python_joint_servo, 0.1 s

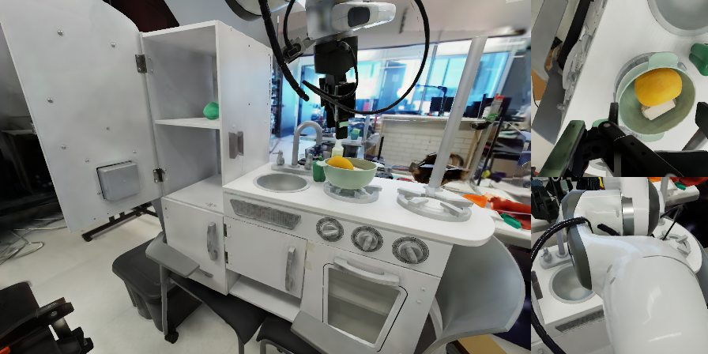R joints -6 40 -4 -68 1 123 48, 804 -123 161, 26 -6 -96, 81 56 18, 74. Camera 349 -269 209, 77 55 -32, 59 -81 2
arm.servo_j([-0.096, 0.699, -0.070, -1.186, 0.016, 2.142, 0.841])
arm.gripper.move(0.074)

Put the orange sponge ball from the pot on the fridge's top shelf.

arm.servo_j([-0.126, 0.999, -0.058, -0.747, 0.044, 2.030, 0.867])
